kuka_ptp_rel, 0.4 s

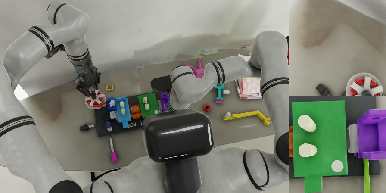R joints 74 89 -142 -106 -102 -85 273, 229 -75 30, 0 0 -100, 2 -100 0, 12. L joints -84 -66 145 67 75 88 -264, 386 179 143, 1 1 -100, 65 -76 0, 27. Camera -61 85 870, 47 -9 -88, -20 -98 0

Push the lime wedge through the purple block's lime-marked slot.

R: PTP_REL {A1 0.04, A2 -0.17, A3 0.13, A4 0.44, A5 0.23, A6 0.02, A7 -0.53}
R: GRIP(0.0)
L: GRIP(27.9)
